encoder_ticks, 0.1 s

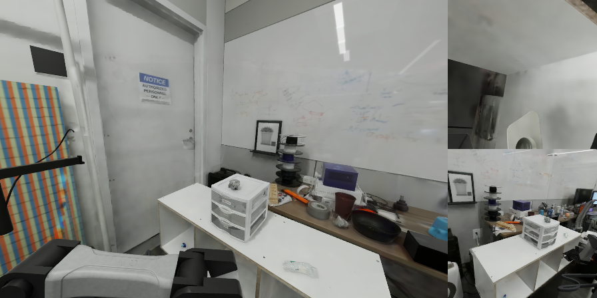R joints -44 191 118 48 -9 59, 480 -382 -211, 74 -51 -42, -57 -16 -81, 31. Camera 49 -395 444, 75 63 -19, 64 -77 2
1543,4223,3388,2592,1947,2720,31

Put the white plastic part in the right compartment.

1560,4334,3596,2505,1975,2784,0
